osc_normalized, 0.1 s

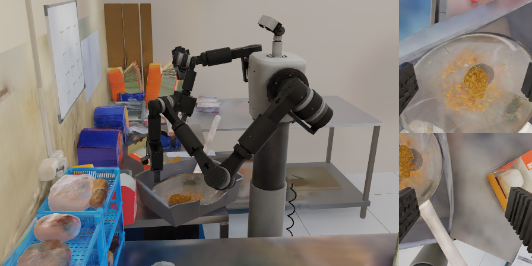R 440 0 296, 27 13 -95, 42 -91 0, 67. L 545 280 187, 2 -11 -99, 15 -98 11, 80. Camera 513 1715 877, -9 -93 -34, -99 10 0

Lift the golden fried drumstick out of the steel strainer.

[0.000, 0.000, 0.000, 0.000, 0.000, 0.000, -0.63, -0.066, -0.068, -0.058, -0.012, 0.081, 0.069, -1.00]
